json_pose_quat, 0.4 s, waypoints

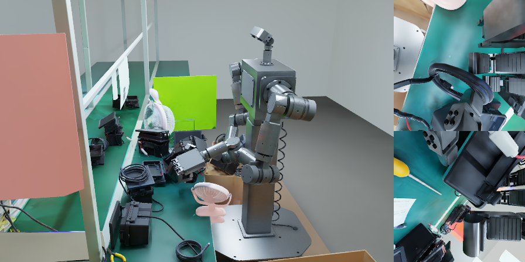R 412 -64 82, 81 -4 -59, -59 -4 -81, 69, tips -59 -53 144, -85 -143 146, -47 -137 137, -6 -90 64. L 425 181 104, -2 -57 -82, 70 57 -42, 0, tips -59 95 115, -56 113 112, -22 96 87, -11 105 33. Camera 529 1772 906, -10 -93 -34, -99 11 0
{"right": {"position": [0.412, -0.064, 0.082], "rotation": [0.302, -0.636, 0.624, -0.339], "gripper": 0.069, "thumb": [-0.059, -0.053, 0.144], "index": [-0.085, -0.143, 0.146], "middle": [-0.047, -0.137, 0.137], "ring": [-0.006, -0.090, 0.064]}, "left": {"position": [0.425, 0.181, 0.104], "rotation": [0.106, 0.366, 0.881, -0.280], "gripper": 0.000, "thumb": [-0.059, 0.095, 0.115], "index": [-0.056, 0.113, 0.112], "middle": [-0.022, 0.096, 0.087], "ring": [-0.011, 0.105, 0.033]}}

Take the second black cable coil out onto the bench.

{"right": {"position": [0.412, -0.066, 0.082], "rotation": [0.301, -0.633, 0.628, -0.338], "gripper": 0.019, "thumb": [-0.059, -0.052, 0.145], "index": [-0.084, -0.142, 0.146], "middle": [-0.048, -0.138, 0.137]}, "left": {"position": [0.427, 0.190, 0.069], "rotation": [0.104, 0.360, 0.884, -0.279], "gripper": 0.007, "thumb": [-0.058, 0.095, 0.116], "index": [-0.057, 0.115, 0.113], "middle": [-0.029, 0.127, 0.116], "ring": [-0.011, 0.105, 0.032]}}
